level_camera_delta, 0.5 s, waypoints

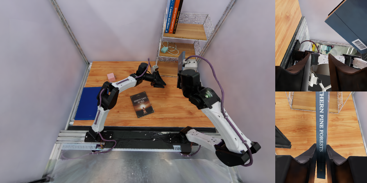R 264 534 399, 16 41 90, 98 -13 -12, 13. L 181 660 446, 97 19 -15, 18 -98 -3, 27. Camera 864, -1 86 51, 100 1 0

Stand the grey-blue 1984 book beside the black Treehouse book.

R509413529536501502487 L501508502498499502501
